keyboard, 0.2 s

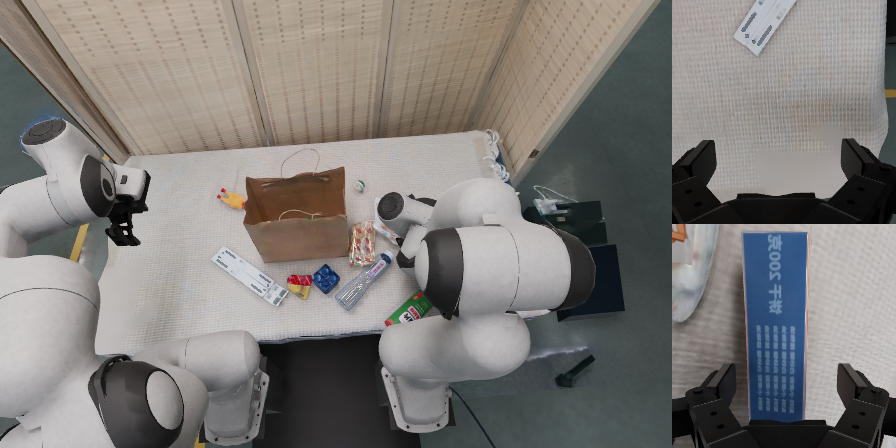R 261 1034 504, 44 88 18, 81 -48 34, 70. L -480 790 421, 0 100 0, 4 0 -100, 85. Camera 1132, -1 88 47, 100 1 0

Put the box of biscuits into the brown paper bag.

R> d4 f9 w2 x1
